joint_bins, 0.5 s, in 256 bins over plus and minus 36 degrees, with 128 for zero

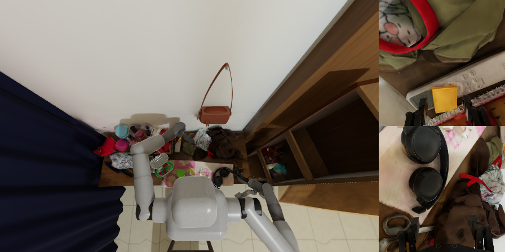R joints -72 38 34 -123 -69 -44 6, 178 -285 113, 46 54 -71, 47 53 71, 72. L joints -82 16 119 -64 -11 18 -59, 489 123 43, 6 9 -99, -85 52 -1, 51. Camera 79 17 1323, 37 1 -93, -2 -100 -2

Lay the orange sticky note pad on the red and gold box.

128 128 128 128 128 128 128 255 131 126 128 132 128 126 130 183
